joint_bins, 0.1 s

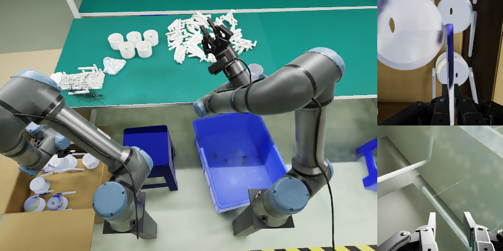R joints -55 -118 -113 85 95 -67, 564 -46 475, 63 54 56, -17 -61 77, 36. L joints -27 -134 -117 -20 87 -31, 364 697 -163, 5 -5 -100, 100 6 4, 7. Camera -192 38 1005, 52 -1 -86, -3 -100 -1

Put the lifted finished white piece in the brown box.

128 128 128 128 128 128 105 133 122 128 135 131 134 0
